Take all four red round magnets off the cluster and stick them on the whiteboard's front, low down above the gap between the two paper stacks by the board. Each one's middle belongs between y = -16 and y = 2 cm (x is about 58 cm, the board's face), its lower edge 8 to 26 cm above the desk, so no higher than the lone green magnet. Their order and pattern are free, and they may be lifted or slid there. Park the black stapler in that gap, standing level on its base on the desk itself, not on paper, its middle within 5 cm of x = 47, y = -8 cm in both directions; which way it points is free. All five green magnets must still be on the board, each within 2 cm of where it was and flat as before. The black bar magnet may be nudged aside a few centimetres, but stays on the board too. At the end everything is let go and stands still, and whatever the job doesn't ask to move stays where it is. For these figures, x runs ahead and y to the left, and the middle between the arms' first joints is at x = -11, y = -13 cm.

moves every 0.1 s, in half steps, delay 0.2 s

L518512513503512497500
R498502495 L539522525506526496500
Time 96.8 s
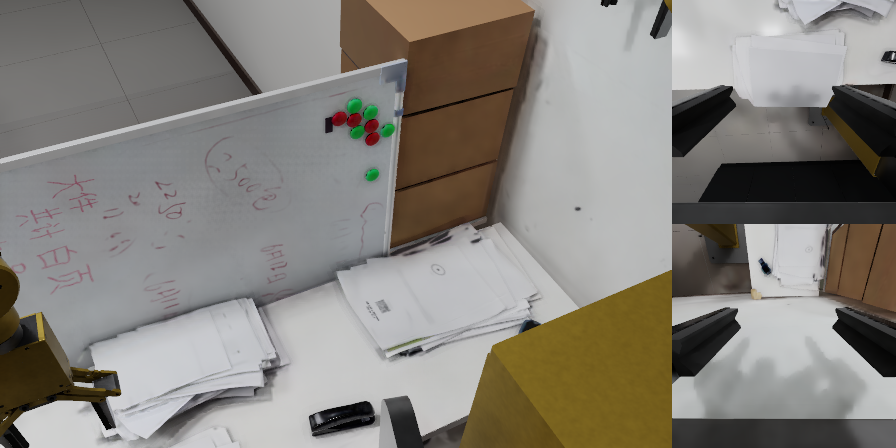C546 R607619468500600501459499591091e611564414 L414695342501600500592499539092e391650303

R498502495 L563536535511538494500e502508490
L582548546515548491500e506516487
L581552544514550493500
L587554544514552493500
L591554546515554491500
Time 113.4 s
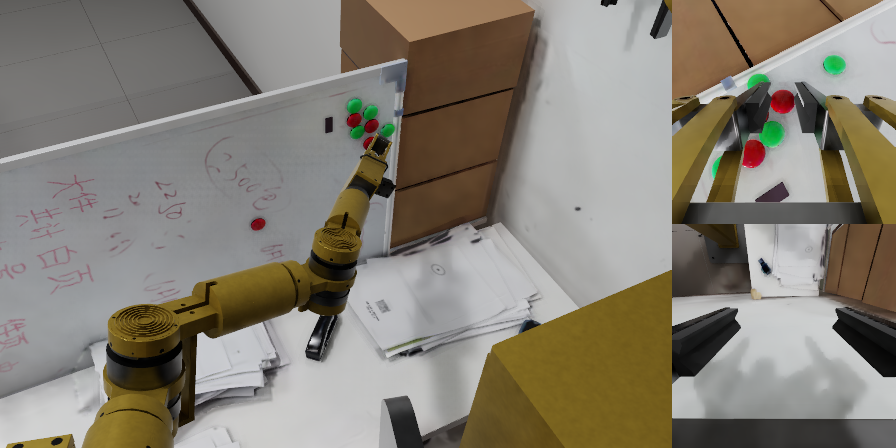C546 R607619468500600501459499591091e611564414 L515684477519532593453586480025e445645344

L389576458
L392580453
L389578454
L397570460
L410564466
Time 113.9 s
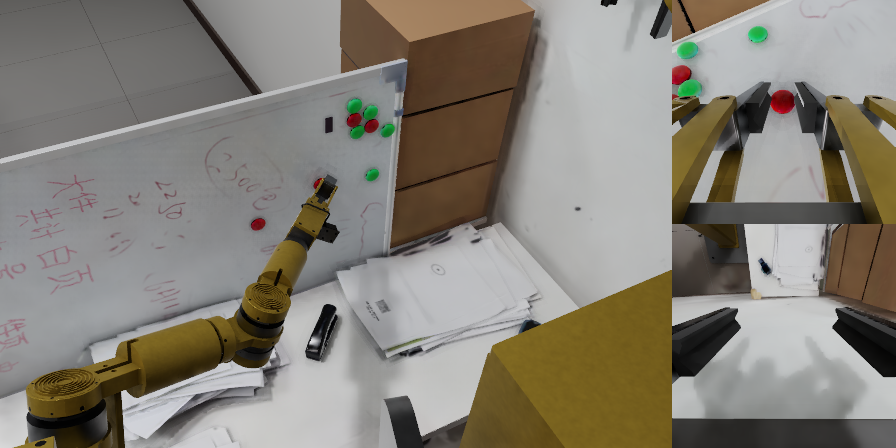C546 R607619468500600501459499591091e611564414 L488702465519532593453586480025e424656330

L430548475
L449536481
L471520491
L486512498
L496504500500500500514
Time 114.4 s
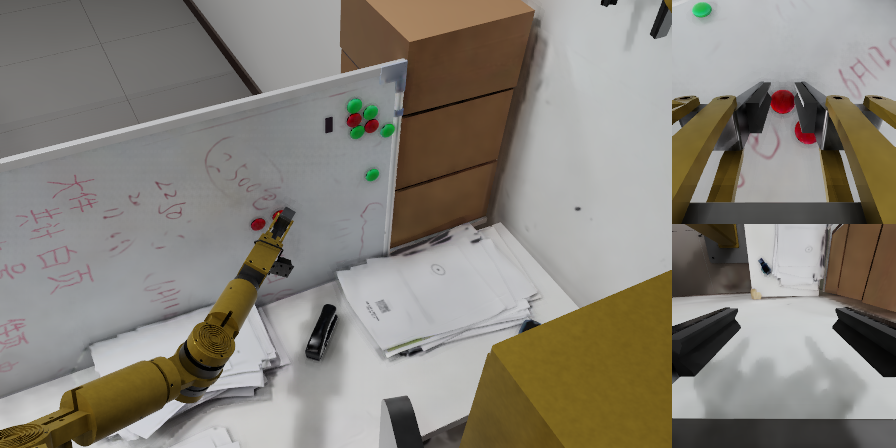C546 R607619468500600501459499591091e611564414 L474712459518532593453586480025e415661320

L497502501500500500511
L500502500500500500508
hold
Le496492505
Le496492505
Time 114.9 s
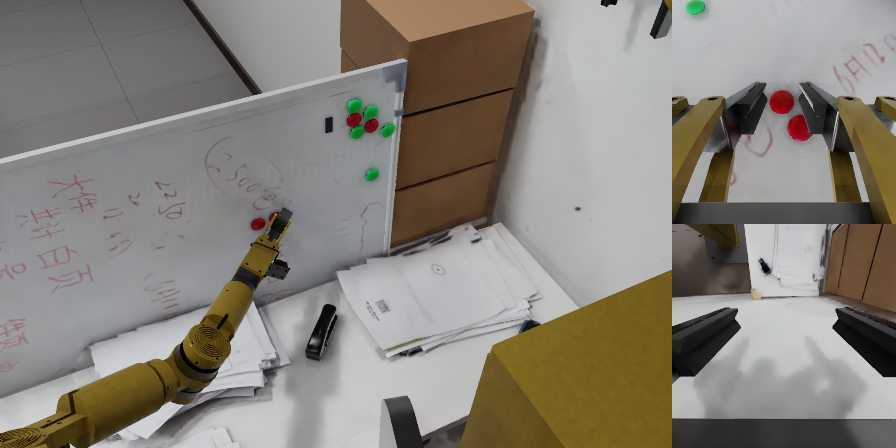C546 R607619468500600501459499591091e611564414 L472713459518532593453586480035e415661320

hold
hold
hold
hold
L513494486
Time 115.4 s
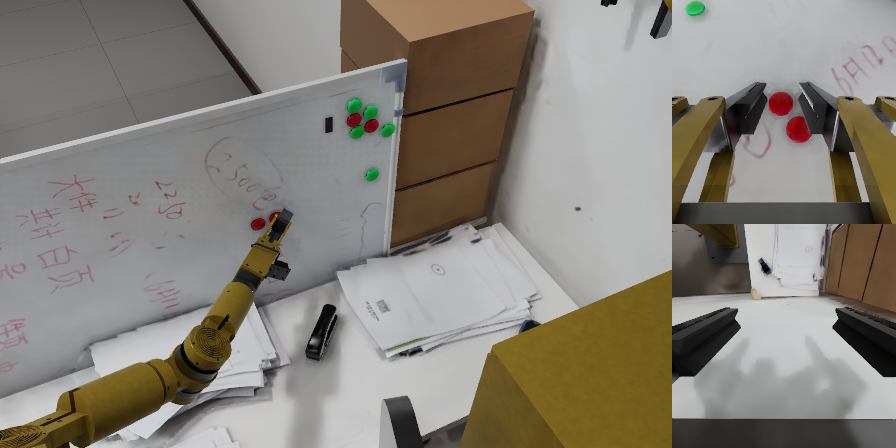C546 R607619468500600501459499591091e611564414 L473714459518532593453586479035e415661320

L526490472
L552466487497500501500
L572444506497500503500
L590424524
L592414535501502503500
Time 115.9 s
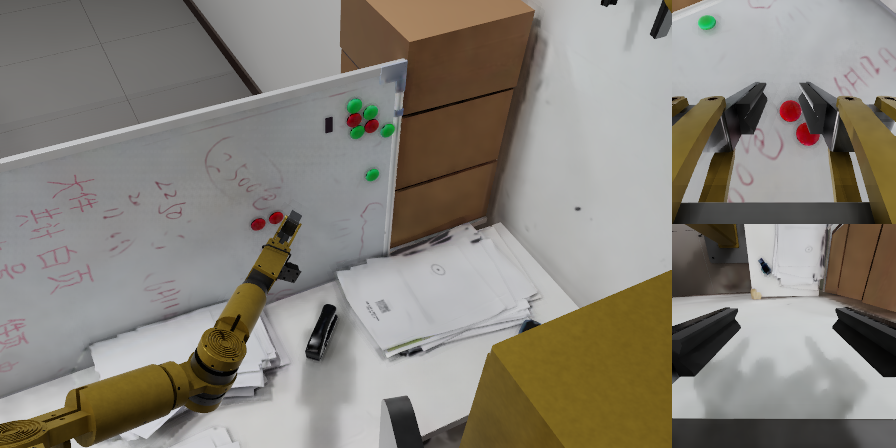C546 R607619468500600501459499591091e611564414 L481707457516534593452585477035e417657324

L593414536500502504500
L596412535
L596414535499502502500
L592414533e572432559
L584420534501502503500
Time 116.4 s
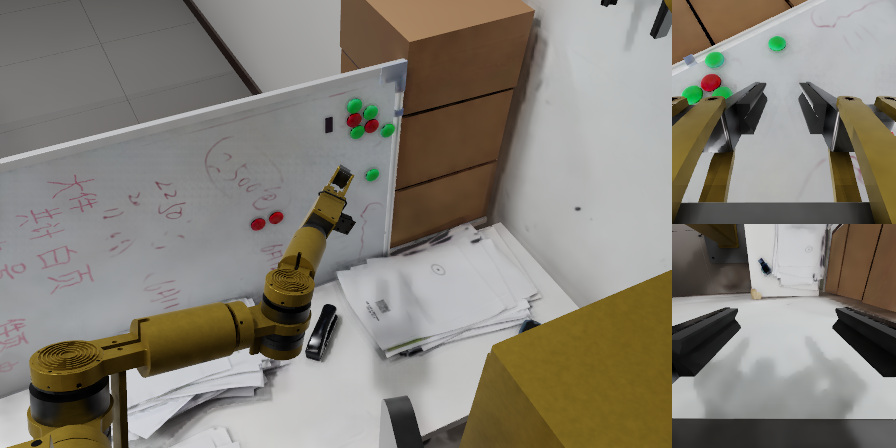C546 R607619468500600501459499591091e611564414 L501689465516536592450583476035e429647339

L570434534
L545458536
L523482537
L508494526
L505496513
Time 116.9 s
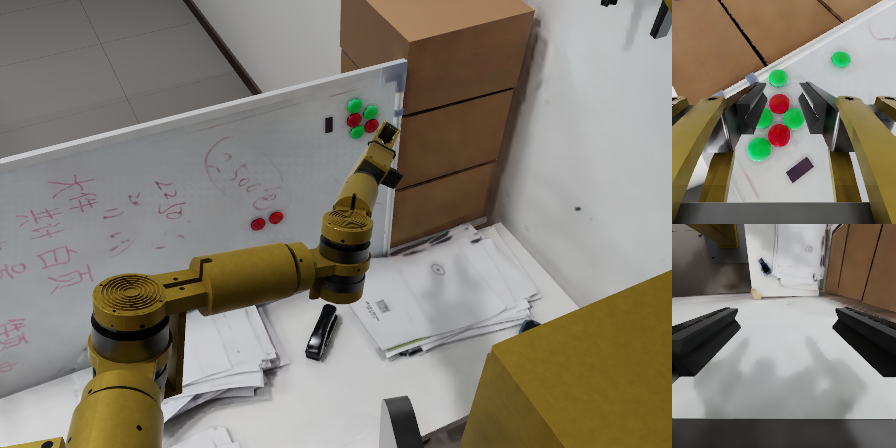C546 R607619468500600501459499591091e611564414 L517675474516537592449582476035e445635349

L501498507
hold
hold
hold
L497500507
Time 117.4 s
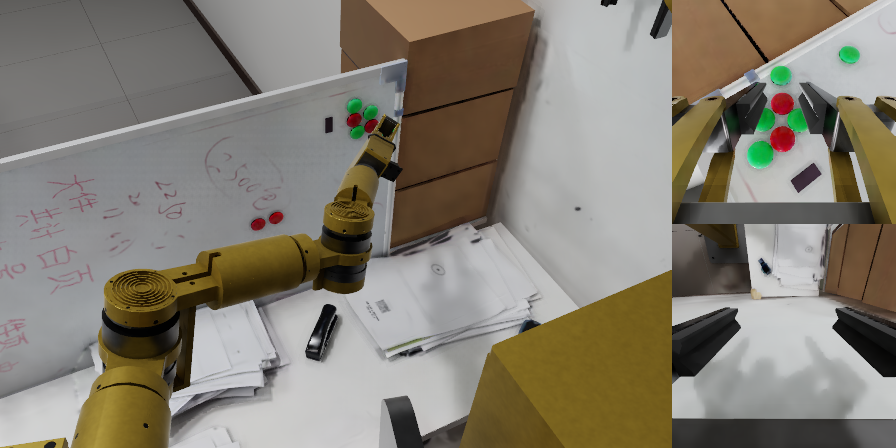C546 R607619468500600501459499591091e611564414 L517675477516537592448582476035e448634349

L495500515
L494500513
L496500509
L498500505
hold
hold
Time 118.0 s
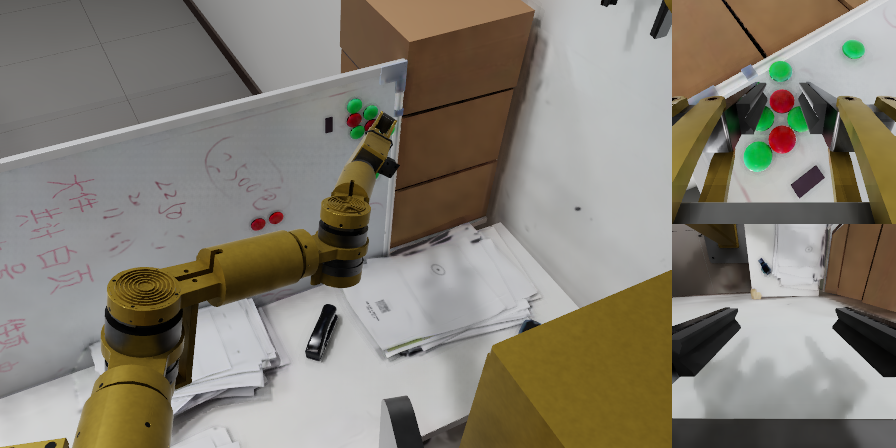C546 R607619468500600501459499591091e611564414 L516675480516537592448582476035e448634349

hold
L500500500500500500484
L500500500500500500484
L502516495500500500489
L503534488500500500494
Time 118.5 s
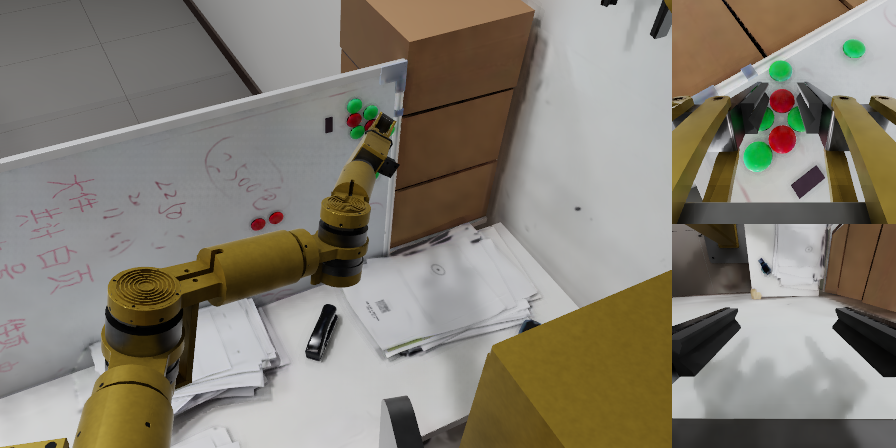C546 R607619468500600501459499591091e611564414 L516675480516537592448582476028e448634349

L487566485498500499494
L471590487498500499494
L435592473500498500504
L412586457
L395588454
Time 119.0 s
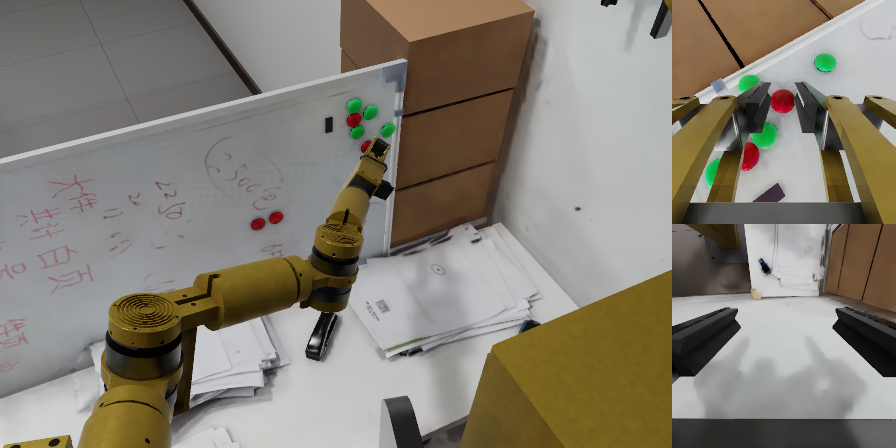C546 R607619468500600501459499591091e611564414 L512690476517535592448583478025e443643344

L391584455
L400572459
L409568463
L430552475
L448538485
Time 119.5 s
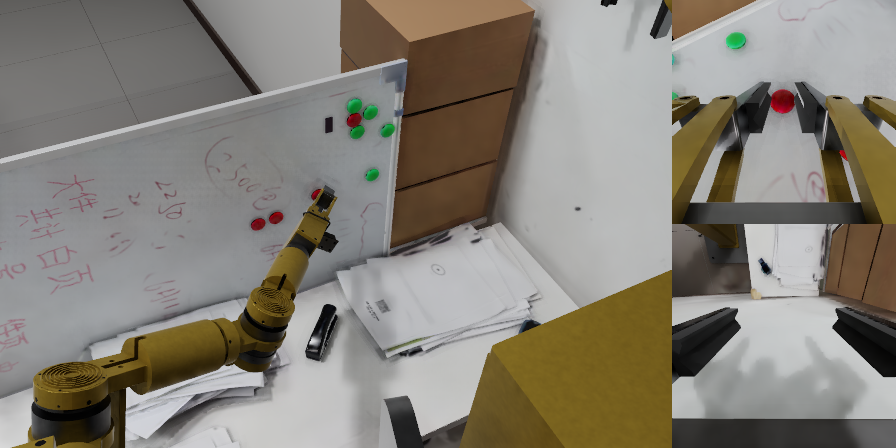C546 R607619468500600501459499591091e611564414 L488708465517535592448583478025e427654333

L468522492
L483512499
L496504500498500499514
L498502499498500499511
L497498501500500500508
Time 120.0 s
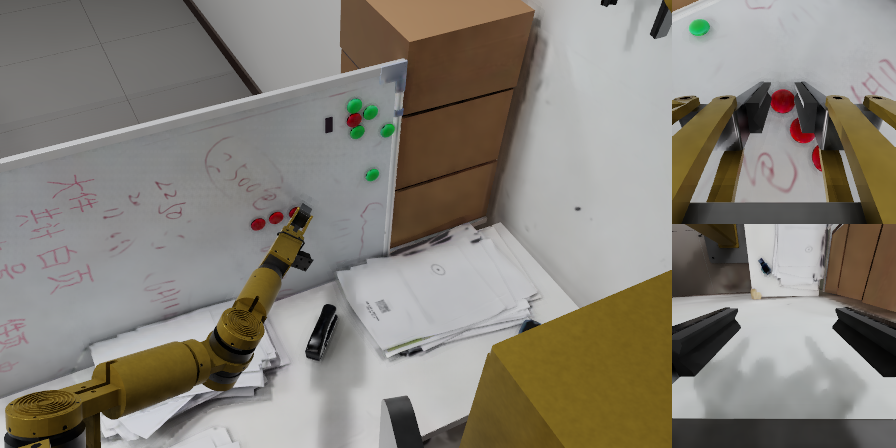C546 R607619468500600501459499591091e611564414 L481713463516536592449582476027e421657328

hold
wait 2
L514492484
L526484468
L545448483499500502500
L557416504
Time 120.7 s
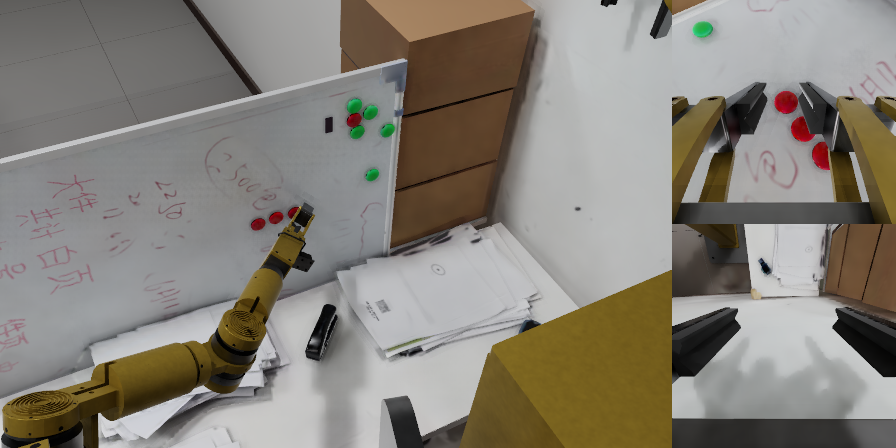C546 R607619468500600501459499591091e611564414 L484711460516536592449582476034e422655330

L569392518502500501500
L568382524
L570382525504500502500
L569382527
L565394525
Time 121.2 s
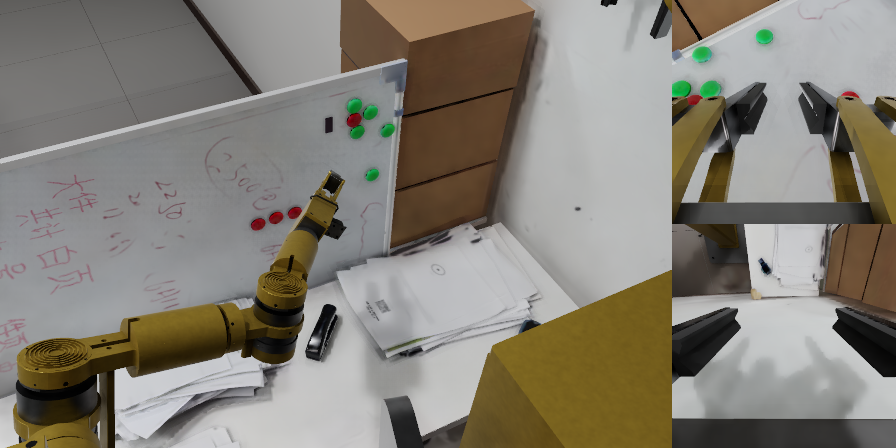C546 R607619468500600501459499591091e611564414 L496690463513537592447581475034e426646338

L559404525504500502500
L538440533
L524474539
L509492528
L505498513
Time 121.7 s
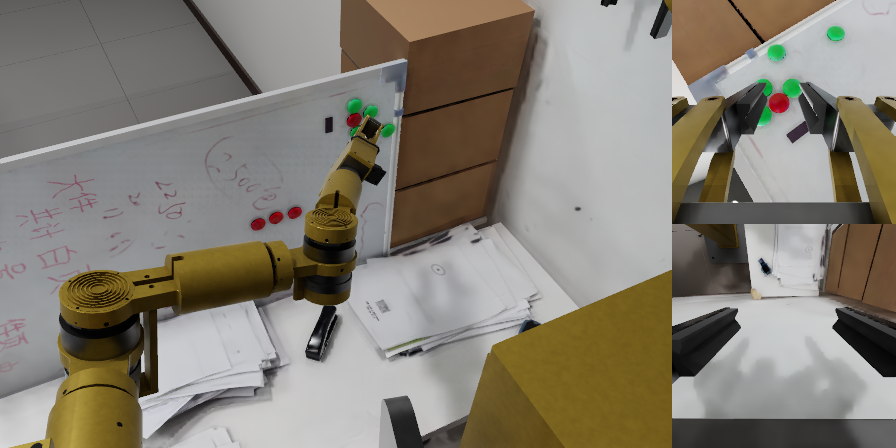C546 R607619468500600501459499591091e611564414 L509669470513536592446581476034e438633348

L502500505
L499500502
hold
hold
L499500506
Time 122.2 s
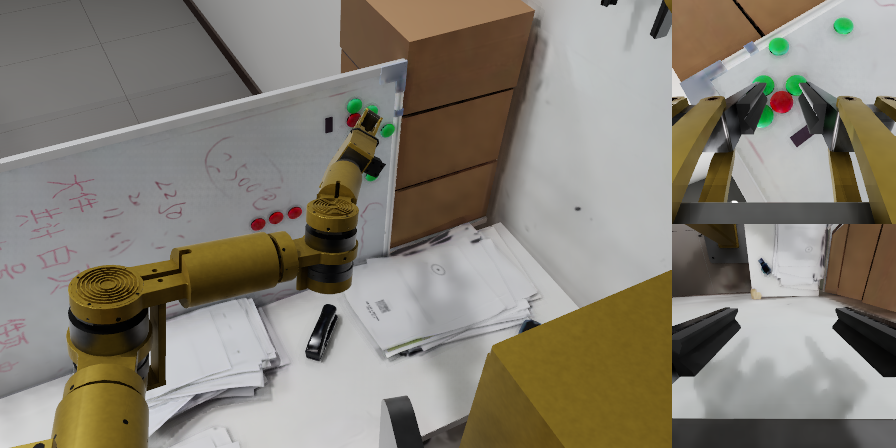C546 R607619468500600501459499591091e611564414 L509669473512536592446581476034e440632349

L500500513
L499498513
L498498510
L498500505
hold
hold
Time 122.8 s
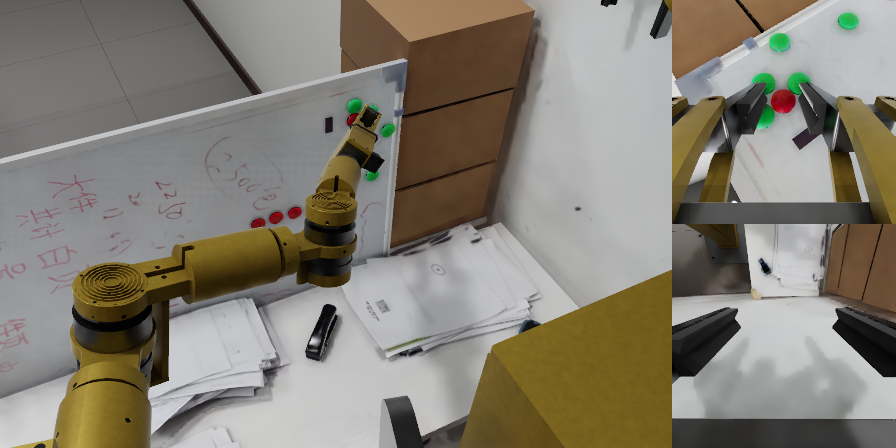C546 R607619468500600501459499591091e611564414 L508669476512536592446581476034e441631349

hold
L500500500500500500484
L500500500500500500484
L492506490500500500489
L480512480500500500495
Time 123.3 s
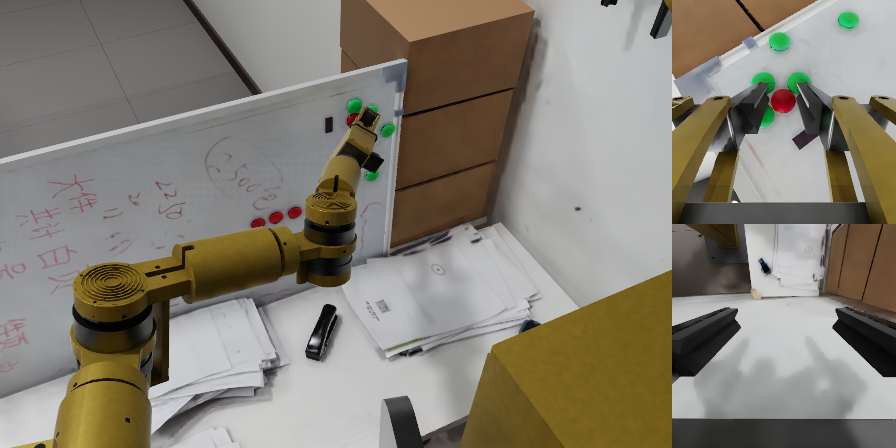C546 R607619468500600501459499591091e611564414 L508669476512536592446581476027e440632349

L457534474498500499495
L438552472498500499495
L439584479500498500505
L450608484
L462622483
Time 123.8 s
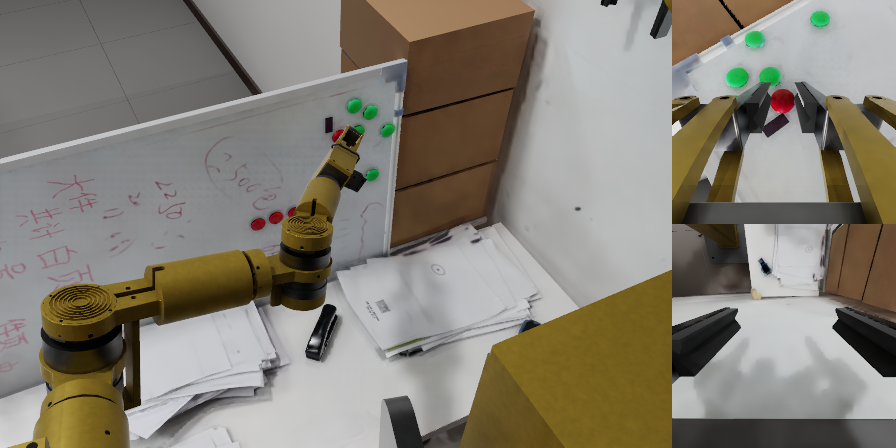C546 R607619468500600501459499591091e611564414 L500676471513535593446581477025e432637345

L466624482
L473612483
L474598484
L483572488
L488552492
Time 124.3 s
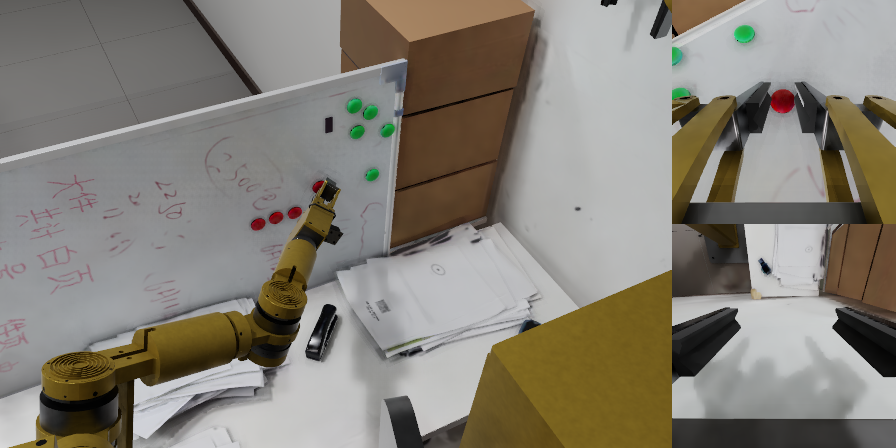C546 R607619468500600501459499591091e611564414 L492703467513535593447581477025e430652336

L490530498
L494514499
L497504501500500500514
L500502500500500500511
L500500500498500499508
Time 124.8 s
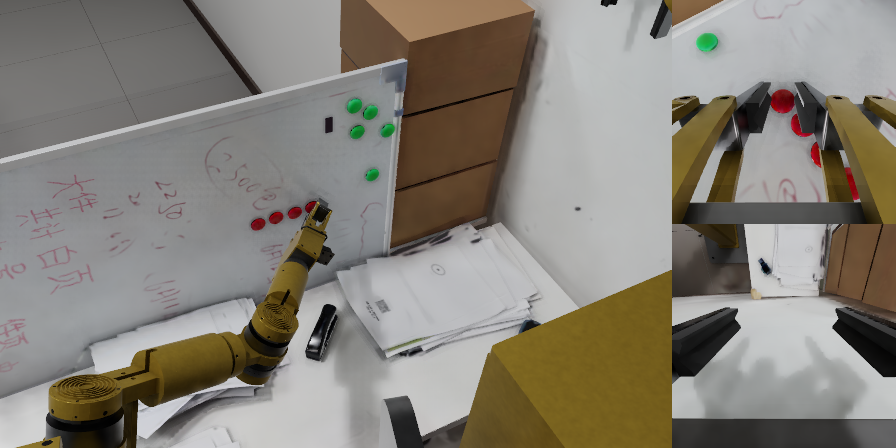C546 R607619468500600501459499591091e611564414 L489713466512536593446581476026e431657333

hold
hold
hold
hold
L509500480
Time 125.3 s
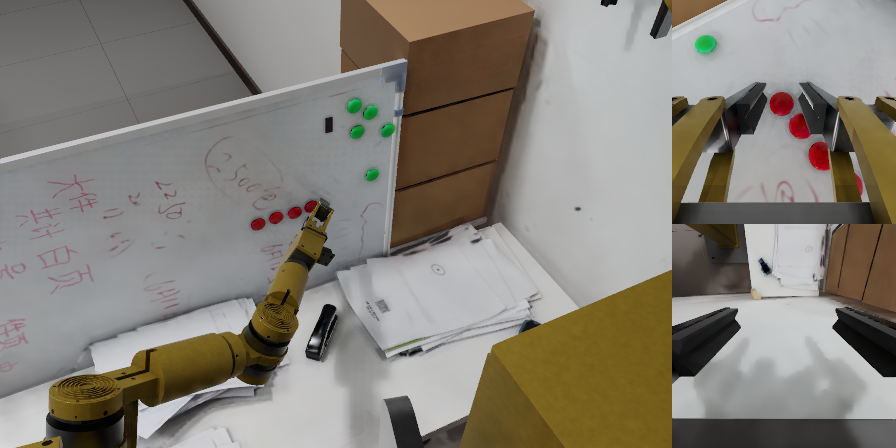C546 R607619468500600501459499591091e611564414 L489713466512536592446581475035e430657332

L516500461
L515490430500500500526
L506480404500500500526
L500478403498500499538
L495476410498500499523
L492484435498502499524
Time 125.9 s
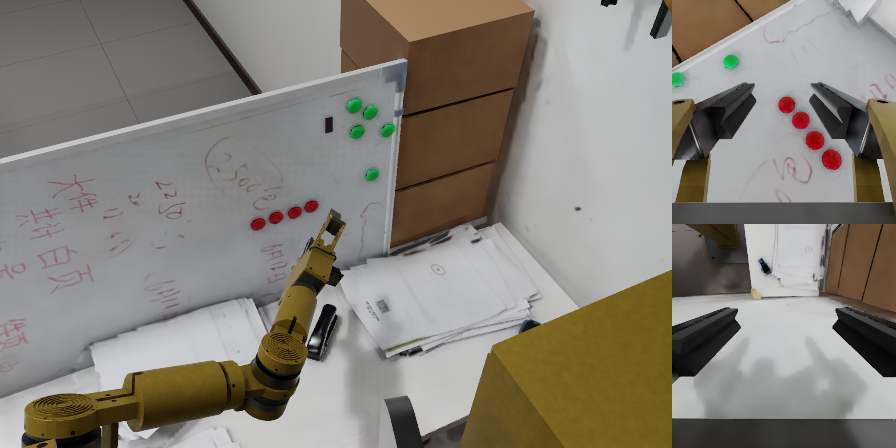C546 R607619468500600501459499591091e611564414 L493708448512536593446580476066e424660327

L497490454499502497513
L495496478500500500508
L499502493
hold
hold
